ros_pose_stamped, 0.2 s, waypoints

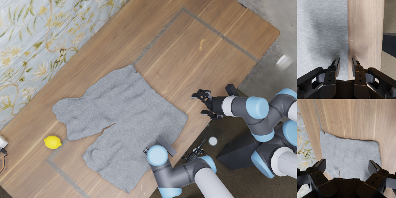R 383 -96 190, 63 20 -75, -77 14 -62, 85. L 381 189 26, 0 0 -100, -100 9 0, 25. Camera 338 292 1412, 17 -22 -96, -77 -63 0
right_pose: {position: {x: 0.3835, y: -0.0964, z: 0.1904}, orientation: {x: -0.639, y: 0.682, z: -0.153, w: 0.320}}
right_gripper: {position: 0.0847}
left_pose: {position: {x: 0.3806, y: 0.1893, z: 0.0258}, orientation: {x: -0.675, y: 0.738, z: -0.001, w: 0.002}}
left_gripper: {position: 0.0252}

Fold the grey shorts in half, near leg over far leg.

right_pose: {position: {x: 0.3833, y: -0.0967, z: 0.1901}, orientation: {x: -0.638, y: 0.684, z: -0.154, w: 0.320}}
right_gripper: {position: 0.0848}
left_pose: {position: {x: 0.3806, y: 0.1893, z: 0.0237}, orientation: {x: -0.673, y: 0.740, z: 0.000, w: 0.002}}
left_gripper: {position: 0.0258}
